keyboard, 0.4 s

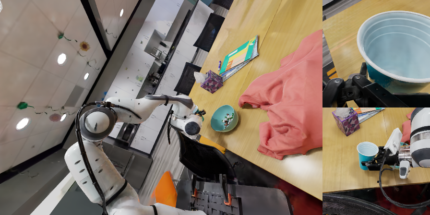R -278 445 768, -12 43 89, 95 31 -2, 80. Camera 568, -40 22 89, 48 88 0

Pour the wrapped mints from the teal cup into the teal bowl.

> a1 f33 w2 k1 q3 l10
